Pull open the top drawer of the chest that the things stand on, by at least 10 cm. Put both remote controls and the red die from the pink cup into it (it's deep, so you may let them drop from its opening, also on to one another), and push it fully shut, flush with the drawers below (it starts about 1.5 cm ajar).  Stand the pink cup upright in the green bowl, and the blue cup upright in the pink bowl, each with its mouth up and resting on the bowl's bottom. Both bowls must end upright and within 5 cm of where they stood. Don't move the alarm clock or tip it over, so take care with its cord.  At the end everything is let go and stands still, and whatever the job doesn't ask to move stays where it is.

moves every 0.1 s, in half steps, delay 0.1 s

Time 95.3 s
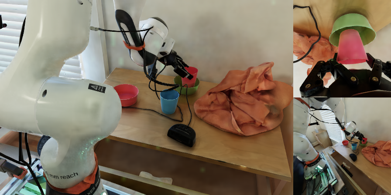C537 R552636479577564505495499600077e473513396

R482530506495492504490
R482528506495492504490
R484528504497492505490
R485526502497494505490
R490518501496496502490
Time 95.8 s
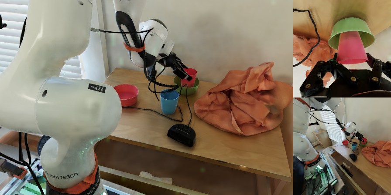C537 R551638480576565506493499600077e473514396

R496508500
R497502501
R496502500
R496502500
R497504498
R497504498
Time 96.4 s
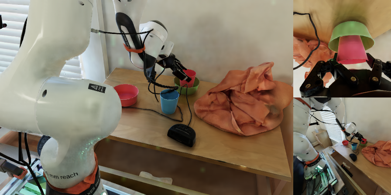C537 R550639480576565506492500600077e473515397

R498504499
R498504499
R498504499
R498504499
R498502499
R498502499499500502514
R498502499499500502512
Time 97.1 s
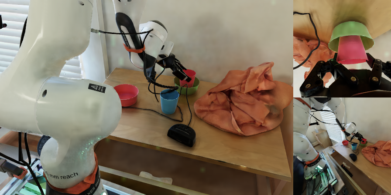C537 R550639480576565506492500600077e473515397

R499502497499502502512
R499500497502502501507
R503492499
R505486503
R506486501
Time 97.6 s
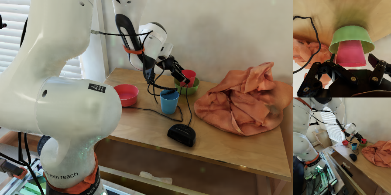C537 R549641480575566506491501600088e473516398

R504488500
R504490498
R502492497
R500496496
R494482494
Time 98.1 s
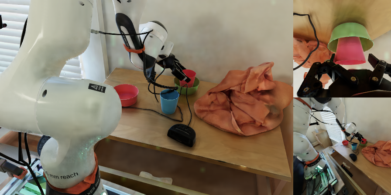C537 R550640481575565506492500600088e473515397

R490468494
R484454492
R478444489
R472434488492496505500
R467428485489490507500
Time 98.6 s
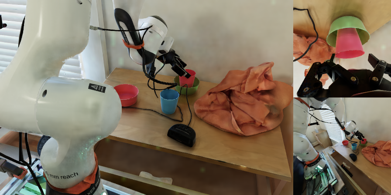C537 R549634482575566507492498600088e473512394

R460424473483482516500
R455424463481474524500
R453448443478466531500
R455472428478462536500
R456496415477460538500
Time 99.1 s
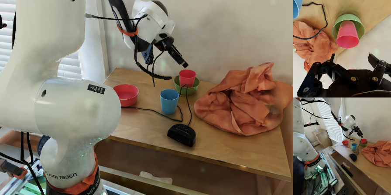C537 R543621479565575511480504598088e473502383

R455512409475460536500
R452518410475458536500
R450518413478458536500
R451516416478458536500
R453512415478458536500
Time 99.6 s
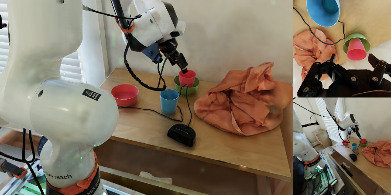C537 R536623465542590512456509589088e475495371

R452512417480456537500
R455510421481458535500
R465508439485468524500
R467508442485472521500
R467508447484474518500
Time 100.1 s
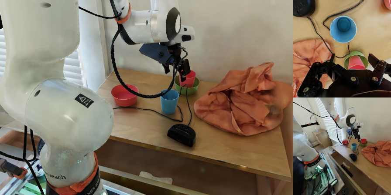C537 R530625452519598510436505576088e476491364

R467508450483476520500
R473504456485478517500
R476502462488482516500
R479502466489484514500
R478502468490486513500
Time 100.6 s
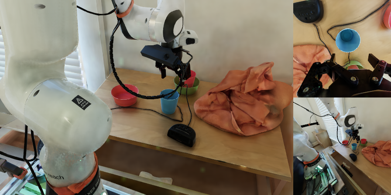C537 R527627446508600505427502568088e475490361

R478502470490486513500
R478502470490486513500
R479500473491488511500
R483498478492490509500
R486498484494494506500
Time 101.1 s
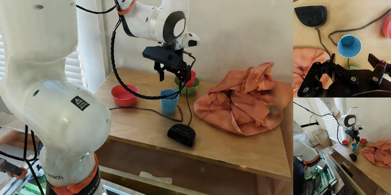C537 R525628442502600502422500563088e475490361

R487498487495496504500
R487498490495496504500
R487496490495496504500
R487496490495496504500
R491496492
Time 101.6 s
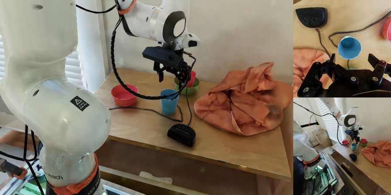C537 R524628441501600501421500562088e475490361

R496496495
R497498498
R500500500
hold
hold
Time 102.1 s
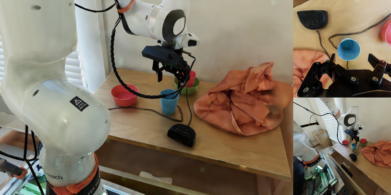C537 R523627440500600500421500561088e475490360

R502520501
R503536499
R502550501
R505560503
R508564510
R510566511
R512564512
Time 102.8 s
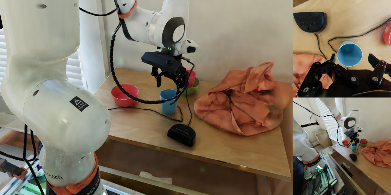C537 R522634439498600499421500561088e477491363

R513560510
R513546510
R513532510
R514520511503500495500
R514512511503500495500
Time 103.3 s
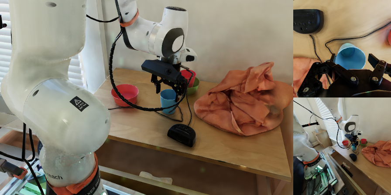C537 R522641439497600499421499561088e481494367

R516510512503500495500
R514512508
R511510505500500496460
R507508504499500497460
R502502504498502499460
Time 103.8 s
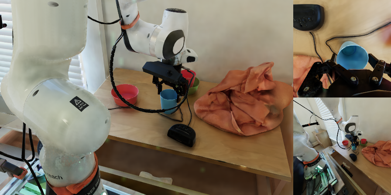C537 R524642440500600500420500560082e481495368

R500500504500502500460
R496500502500502500460
R496500500500502500460
R496500500
hold
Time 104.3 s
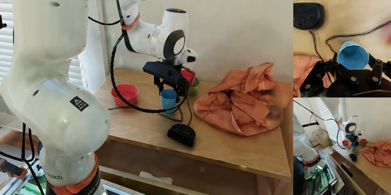C537 R524642440500600500421500561078e482495368

hold
hold
R498482499
R498462499
R498428499
R498398496
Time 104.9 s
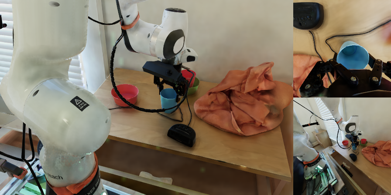C537 R524641441501600501421500561078e481494368

R494390491
R490396489
R487426487
R484456488
R484478488499500506490
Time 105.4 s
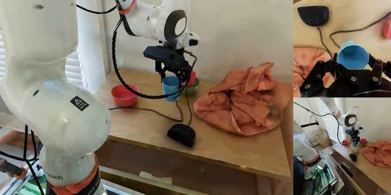C537 R526627442503600501421502561078e475490361

R484488488499500506490
R483490490499500506490
R483490490499498506490
R487488490
R494488491
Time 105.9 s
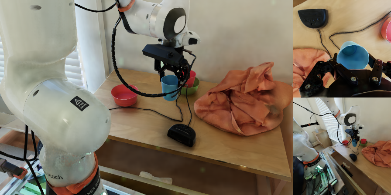C537 R524626441501600500421501562078e475490360

R500490493
R501496494
R502500497
hold
hold
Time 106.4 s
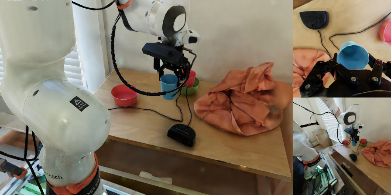C537 R524624440500600500420500561078e473489358

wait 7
R483492508
R466480514
R441476523500494500490
R422472527500490500490
R411478527498486499490
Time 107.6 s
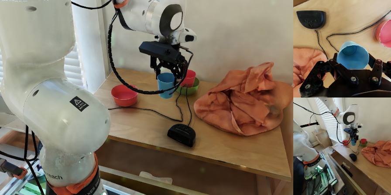C537 R519623443500600501418499558078e472489358

R404484526498486499490
R405490521498484499490
R408494521498484499490
R409494519498484499490
R409494522498484499490
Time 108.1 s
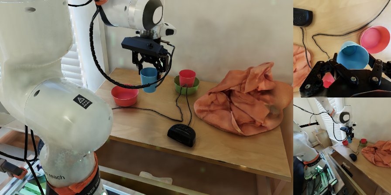C537 R502622449499600501411499546078e468488358

R409494522498482499490
R411494523499482497490
R413496524499482497490
R414500525499482497490
R428522522499486497490
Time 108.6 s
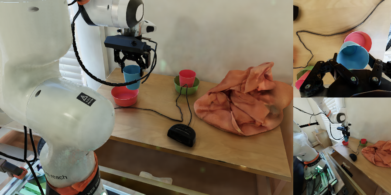C537 R485622454499600500406499533078e465488359

R441544523499488497490
R466566517499494497490
R485578517
R498576515
R502556513
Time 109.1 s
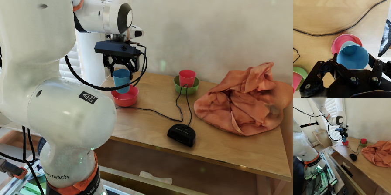C537 R475629456498600499403498526078e466490364

R504544512
R506536513503502495490
R506532513503502495490
R503530514503504495490
R503530514503504495490
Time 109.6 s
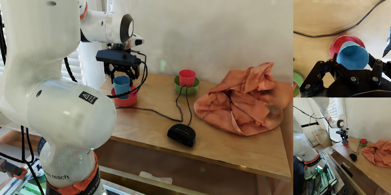C537 R475636456498600499403498525078e468492369

R503522514503502495490
R504520512503502495490
R504520512503502495490
R503520514503502495490
R502522513503502495490
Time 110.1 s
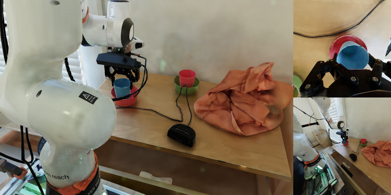C537 R475639456498600499403498525078e470494371

R502518513
R502514513
R503510511
R504508512500504496490
R501506510
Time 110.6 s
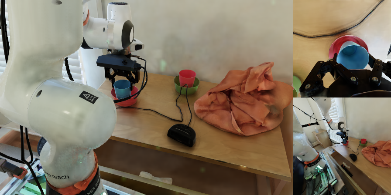C537 R475641456499600500403499526078e470494373

R502504508
R501504505
R502504501
R500504500
R501504498
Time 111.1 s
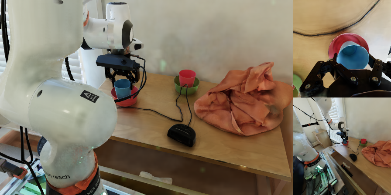C537 R476641458500600500404500527078e470495373

R499504497
R499504497
R499504497
R499504497
R499504497
R499504497
R499504497
R499504497500500500514
R499504497500500500511
R499504497500500500511
R499502497500500500506
R501494503
